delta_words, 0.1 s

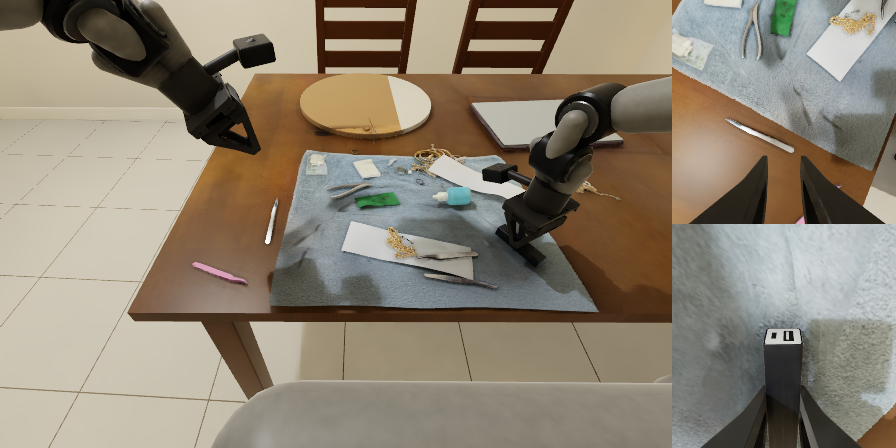R 328 445 390, 1 100 1, 88 -1 47, 18. L -124 267 421, 48 85 20, 40 -1 -92, 20. Base. Camera 469, 0 72 69, 100 0 0

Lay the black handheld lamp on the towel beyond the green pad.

R left 1 up 4 near 2 tipleft 1 close 18 L right 0 open 1 B500500500
